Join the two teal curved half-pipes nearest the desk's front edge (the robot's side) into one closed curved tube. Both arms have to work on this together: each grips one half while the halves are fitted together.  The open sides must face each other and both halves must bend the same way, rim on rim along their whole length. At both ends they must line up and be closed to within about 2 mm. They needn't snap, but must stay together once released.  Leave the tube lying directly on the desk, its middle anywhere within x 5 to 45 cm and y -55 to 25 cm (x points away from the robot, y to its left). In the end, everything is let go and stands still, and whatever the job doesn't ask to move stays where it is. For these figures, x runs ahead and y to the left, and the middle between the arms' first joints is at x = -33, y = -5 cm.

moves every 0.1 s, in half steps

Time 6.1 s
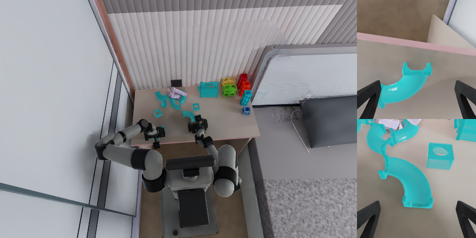C562 R527829423477545586597499526090e571794305 L458827390498600508402500478089e416723332

L500504502
L500504502
L500504502
hold
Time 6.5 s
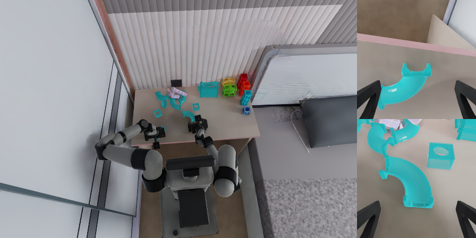C562 R527829423477545586596499526090e571794305 L458828390498600508402500478089e416723332

hold
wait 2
R497514506500500502486 L499514506500502500487
R497522510500500502486 L499528506500502500487
R497522512500500500494 L502532502498500500494
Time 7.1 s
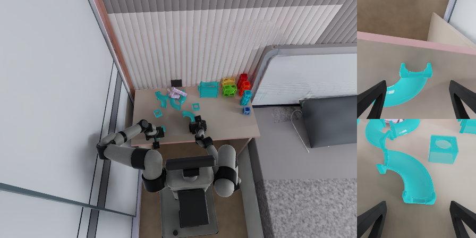C562 R527833423476547585596500527075e570795306 L458831391498600508402500478075e417725334

R496508516e460510494 L504526500
R496504516e455512490 L504518504
R495510506 L502512502
R494512501 L502512500
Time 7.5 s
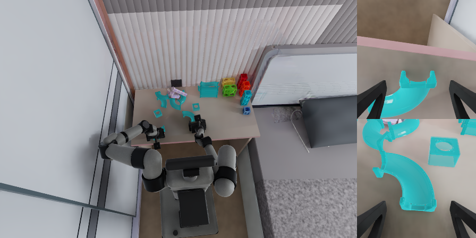C562 R526834426476546586596500527075e564796305 L458835392498600508402500478075e418728335

R500506502 L500506502
R498502504e479504492 L502506500
R498504504e473506491 L500508500
R498508502 L500512500
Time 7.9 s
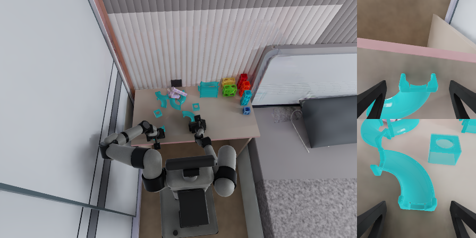C562 R526836426476546586596500527075e562797305 L458836392498600508402500479075e418729335

R498510500 L500510500
R502504502 L500504500
hold
hold
hold
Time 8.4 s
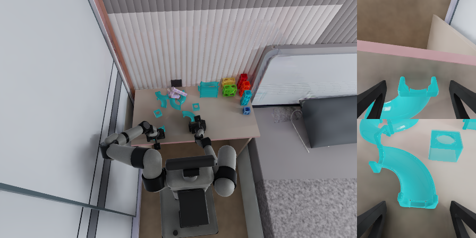C562 R526837426476546586596500527075e561797305 L458837391498600507402500479075e418730335

hold
hold
hold
R500500500500500500495 L500500500500500500495
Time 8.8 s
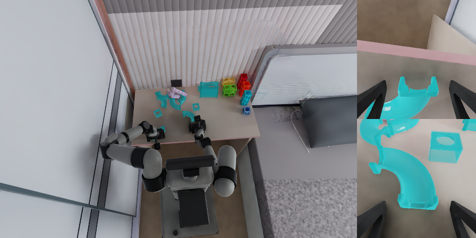C562 R526837426476546586596500527074e561797305 L458837391498600508402500479075e418730335

R500500500500500500495 L500500500500500500495
R500500500500500500492 L500500500500500500492
R500500500500500500492 L500500500500500500492
R500500500500500500492 L500500500500500500492
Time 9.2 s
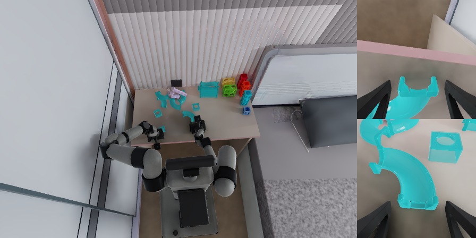C562 R526837426476546586596500527063e561797305 L458837391498600508402500479063e418730335

R500500500500500500492 L500500500500500500492
R500500500500500500492 L500500500500500500492
R500500500500500500492 L500500500500500500492
R500500500500500500492 L500500500500500500492
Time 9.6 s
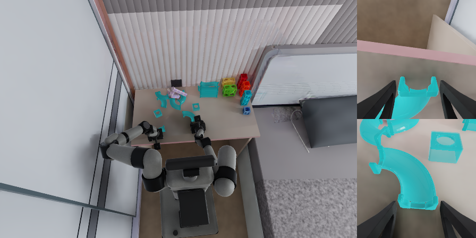C562 R526837426476546586596500527050e561797305 L458837391498600508402500479051e418730335

R500500500500500500492 L500500500500500500492
R500500500500500500492 L500500500500500500492
R500500500500500500492 L500500500500500500492
R500500500500500500492 L500500500500500500492
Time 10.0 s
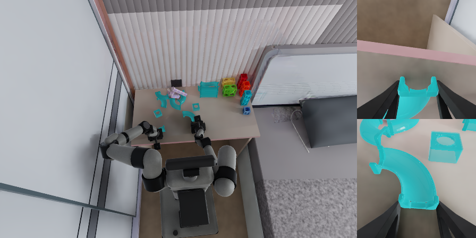C562 R526837427476545586596500527043e561797305 L458837391498600508402500479043e418730335

R500500500500500500495 L500500500500500500495
R500500500500500500495 L500500500500500500495
R500500500500500500506 L500500500500500500506
hold
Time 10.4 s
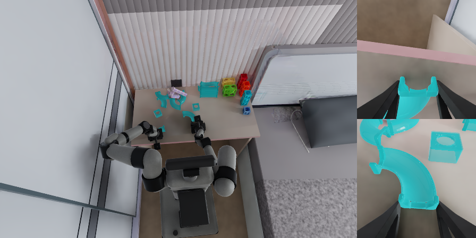C562 R526837427476545586596500527043e561797304 L458837391498600508402500479042e418730335

hold
hold
R498492480500488500507 L507472507500508500507
R498484460500476500500 L515444513500518500500
R501492464500482500500 L512448517502514500500
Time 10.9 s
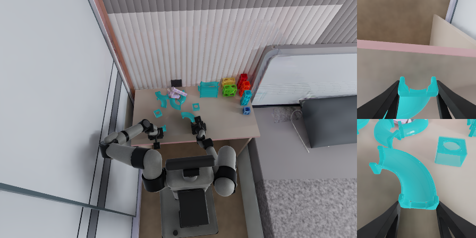C562 R526834423469544584593499535043e566796302 L460832393499600508401500486043e419728336

R497502468496478500500 L517458528504520500500
R485494466496466500500 L526466525500532500500
R483488470500460498500 L539468534500538498500
R476492474498462498500 L542466546504538498500
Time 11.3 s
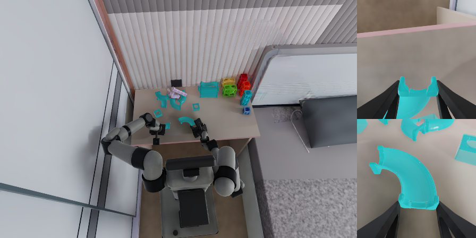C562 R522834416450546574583500556043e575793301 L465826397501600508400501508043e422726340

R467490487500462500500 L542476542504538500500
R462488498502462500500 L547484539502538500500
R461494506500460500500 L546488541500538500500
R459504504498460500500 L548490541500538500500
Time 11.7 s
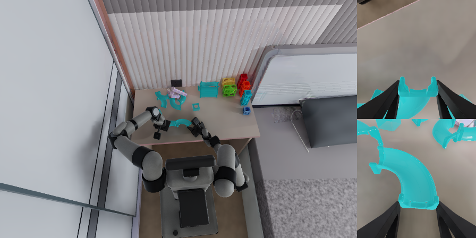C562 R515833416432546557564500577043e581790308 L473824405503600508406500534043e429728348

R461510512500466500500 L551496539502538500500
R462514516502470500500 L549502533502534500500
R475512512500482500500 L534502519500522500500
R487500507500494500500 L527512509498510500500
